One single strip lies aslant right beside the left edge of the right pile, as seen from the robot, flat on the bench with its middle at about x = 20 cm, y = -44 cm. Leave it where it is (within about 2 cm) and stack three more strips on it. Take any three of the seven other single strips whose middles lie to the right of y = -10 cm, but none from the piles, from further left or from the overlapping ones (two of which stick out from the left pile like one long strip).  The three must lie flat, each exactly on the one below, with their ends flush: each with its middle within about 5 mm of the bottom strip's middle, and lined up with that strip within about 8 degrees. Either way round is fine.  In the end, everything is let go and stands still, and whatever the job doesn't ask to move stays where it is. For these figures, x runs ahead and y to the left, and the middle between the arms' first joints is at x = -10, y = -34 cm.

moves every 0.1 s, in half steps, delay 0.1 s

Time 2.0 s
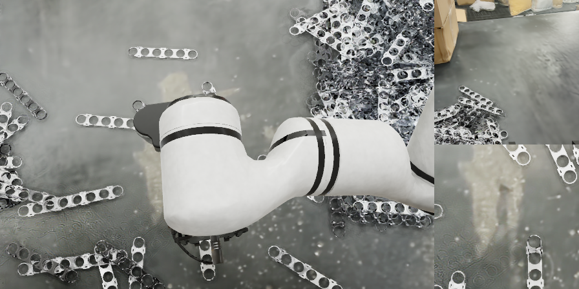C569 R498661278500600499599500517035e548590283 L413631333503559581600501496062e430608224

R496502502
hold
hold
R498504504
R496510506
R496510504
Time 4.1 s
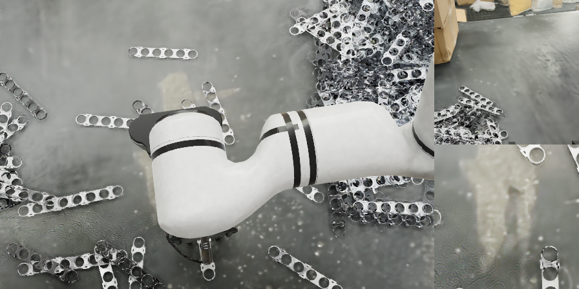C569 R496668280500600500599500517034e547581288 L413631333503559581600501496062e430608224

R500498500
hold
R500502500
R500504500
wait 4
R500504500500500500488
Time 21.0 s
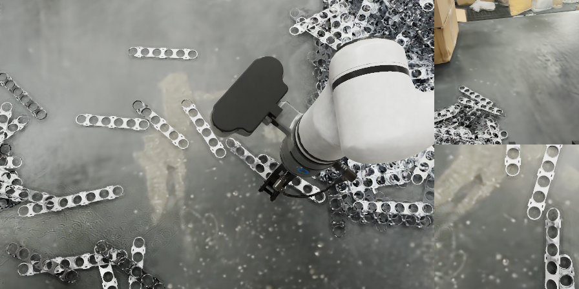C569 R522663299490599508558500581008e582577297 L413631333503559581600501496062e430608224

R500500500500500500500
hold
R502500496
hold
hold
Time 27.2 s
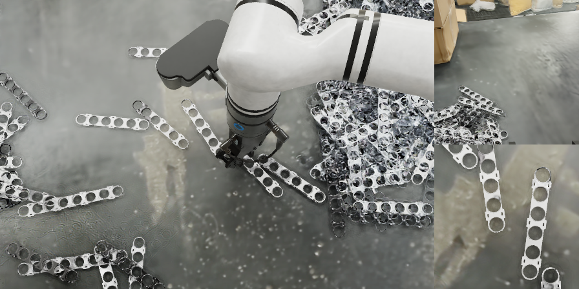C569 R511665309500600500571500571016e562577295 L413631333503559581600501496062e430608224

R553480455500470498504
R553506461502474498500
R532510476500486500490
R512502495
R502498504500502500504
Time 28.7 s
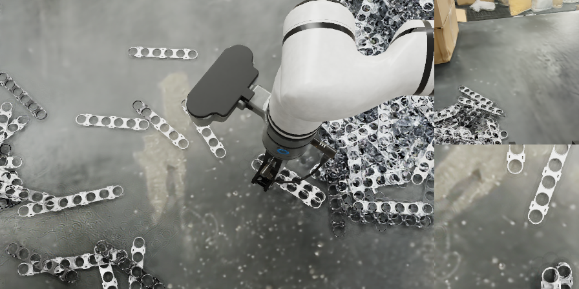C569 R521664303500600500557500582017e573576297 L413631333503559581600501496062e430608224

R513512515
R507514509
R504510504
R502504500
hold
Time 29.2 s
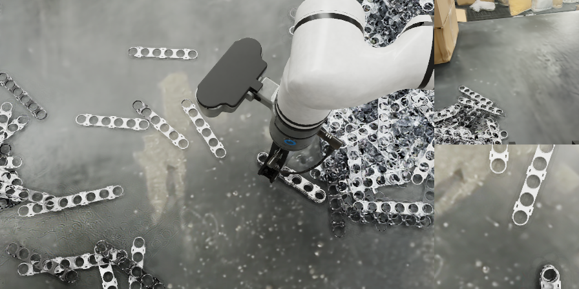C569 R523666306500600500557500582017e575577297 L413631333503559581600501496062e430608224

hold
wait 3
R502502500500500500514
R502502500500500500514
R500494500500500500511
R500486500
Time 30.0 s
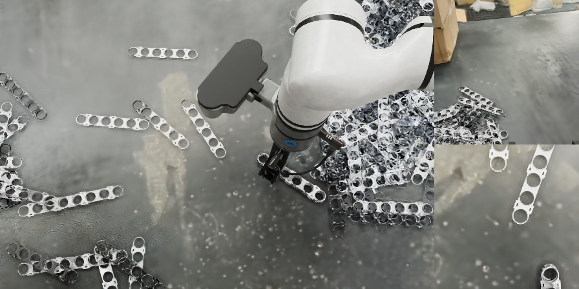C569 R523666305500600500557500582029e575576297 L413631333503559581600501496062e430608224

R500460502
R500436504
R500416506
R500408504
R500422504
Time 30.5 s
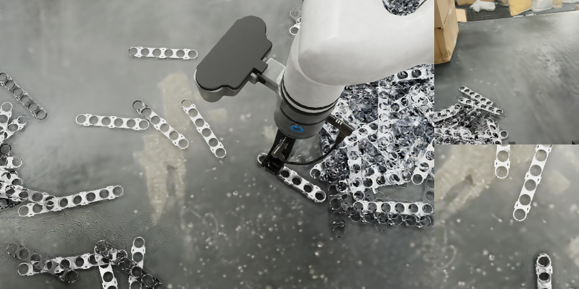C569 R523650305500600499558501582029e575570299 L413631333503559581600501496062e430608224

R500438504
R502468502
R500488504
hold
hold
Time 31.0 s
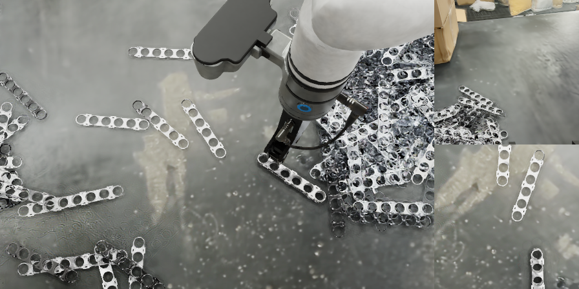C569 R523643305500600500557500582029e575564299 L413631333503559581600501496062e430608224

hold
hold
hold
hold
hold
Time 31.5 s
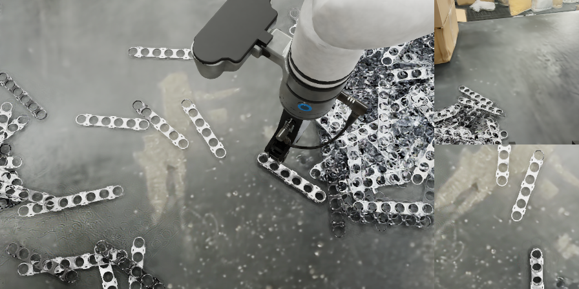C569 R523643305500600500557500582029e575564299 L413631333503559581600501496062e430608224

hold
hold
hold
hold
hold
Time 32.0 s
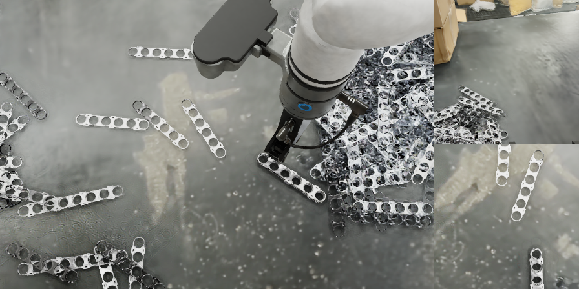C569 R523643305500600500557500582029e575564299 L413631333503559581600501496062e430608224

done
